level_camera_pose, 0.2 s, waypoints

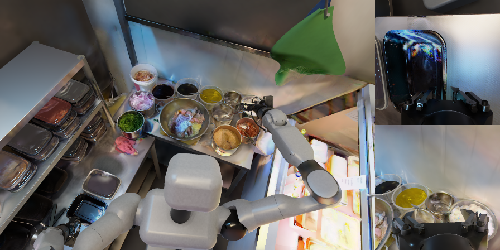R 374 975 786, -15 58 80, 98 1 18, 88. L -535 1241 187, -8 92 39, -33 34 -88, 26. Camera 1276, 2 84 54, 100 -3 0
R594744446485558580598501518088 L366810297492592539467534412026

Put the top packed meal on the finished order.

L366810297492592539467534412032
